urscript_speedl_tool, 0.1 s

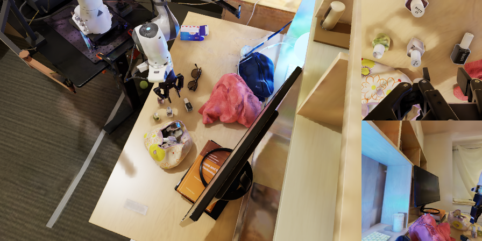R -40 1029 636, 22 95 -20, 83 -7 56, 42. Camera 1138, -1 89 45, 100 1 0

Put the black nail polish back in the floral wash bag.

speedl(in_tool([0.002, 0.077, 0.037, 0.15, 0.38, 0.35]), a=5)
rq_move(131)
